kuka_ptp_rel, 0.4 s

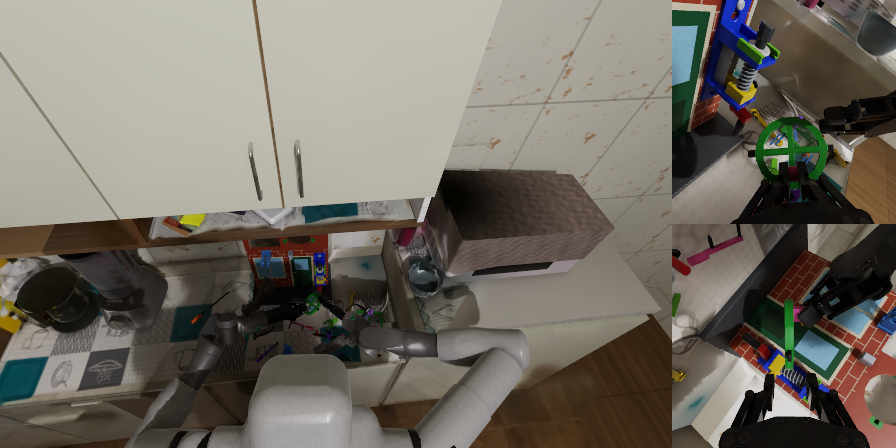R joints 91 49 -118 -124 -27 33 17, 445 -19 188, 68 53 -50, 11 60 79, 32. L joints -9 40 21 -106 -63 39 -21, 442 50 160, 44 -84 -32, -68 -54 50, 9. Camera -78 -32 1231, 63 -2 -77, -1 -100 2

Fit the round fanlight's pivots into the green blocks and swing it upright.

R: GRIP(32.0)
L: PTP_REL {A1 -0.03, A2 0.01, A3 0.04, A4 0.17, A5 0.08, A6 -0.09, A7 -0.15}
L: GRIP(0.0)
